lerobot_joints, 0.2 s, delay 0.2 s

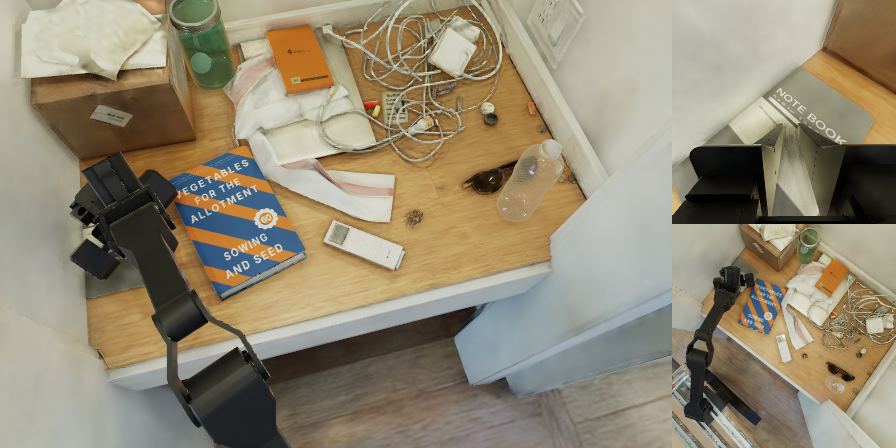R joints 25 150 121 -22 -16 -18, 561 315 19, 45 51 -74, 75 -66 0, 17. Camera 148 7 775, 42 -7 -91, -17 -99 0
{"j1.pos": 25.2, "j2.pos": 149.7, "j3.pos": 121.3, "j4.pos": -21.6, "j5.pos": -15.6, "j6.pos": -18.1, "grip.pos": 20}

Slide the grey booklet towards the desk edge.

{"j1.pos": 24.9, "j2.pos": 143.6, "j3.pos": 109.4, "j4.pos": -16.7, "j5.pos": -16.1, "j6.pos": -18.8, "grip.pos": 21}
